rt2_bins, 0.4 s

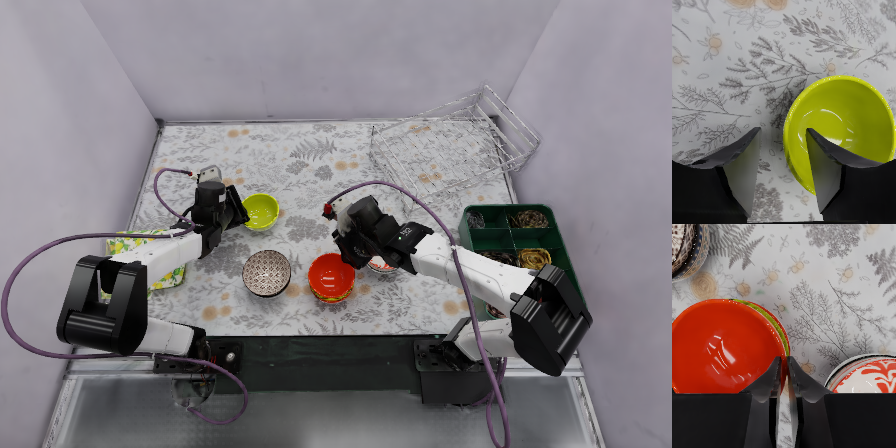R 215 -44 105, 33 56 -76, 76 -64 -14, 5. L 367 248 67, 78 3 -62, 22 -95 22, 39. Camera -127 -29 888, 48 1 -88, -1 -100 -1

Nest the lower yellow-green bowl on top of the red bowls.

0 127 128 128 128 130 127 173 128 128 128 128 128 127 255
